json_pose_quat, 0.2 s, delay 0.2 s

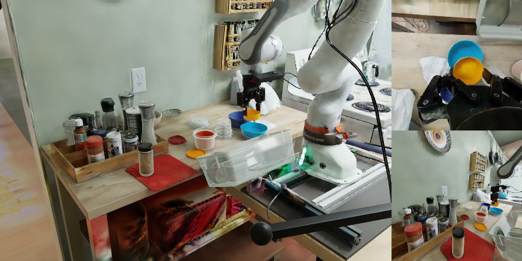R 320 20 100, -11 0 -99, 0 100 0, 74. Camera -598 973 572, 75 -54 -39, -58 -81 0
{"arm": {"position": [0.320, 0.020, 0.100], "rotation": [0.053, 0.001, -0.999, -0.001], "gripper": 0.074}}

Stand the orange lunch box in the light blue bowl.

{"arm": {"position": [0.298, 0.023, 0.058], "rotation": [0.034, -0.004, -0.999, -0.001], "gripper": 0.033}}
